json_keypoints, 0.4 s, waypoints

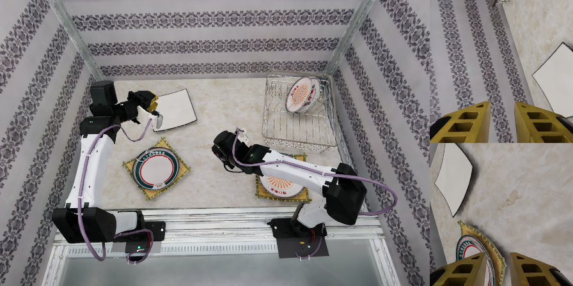R 264 -9 153, 58 37 -73, -41 -64 -65, 19. L 366 207 327, 69 -58 -43, -34 27 -90, 18. Camera -160 5 952, 49 0 -87, -2 -100 -1
{"right": {"points": [194.6, -53.3, 239.6, 272.4, 3.0, 165.2, 256.6, -21.9, 140.0]}, "left": {"points": [283.7, 277.6, 378.6, 359.5, 212.6, 309.3, 372.6, 202.2, 344.0]}}

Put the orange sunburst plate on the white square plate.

{"right": {"points": [263.8, -170.8, 288.0, 341.3, -145.3, 197.8, 324.5, -177.2, 182.8]}, "left": {"points": [283.8, 277.5, 378.5, 359.6, 212.5, 309.2, 372.7, 202.1, 344.0]}}
